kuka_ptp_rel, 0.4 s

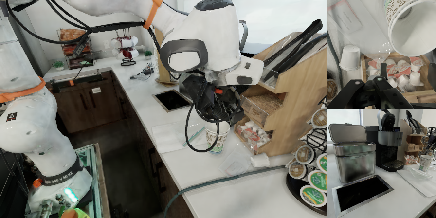R joints 1 -2 -22 -129 21 144 -23, 559 -190 183, 36 10 -93, 23 95 19, 52. Camera 199 -516 487, 32 80 -50, 91 -41 -9

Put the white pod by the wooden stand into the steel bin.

PTP_REL {A1 -3.18, A2 4.63, A3 -1.37, A4 3.75, A5 5.43, A6 -1.17, A7 -5.51}
GRIP(52.6)
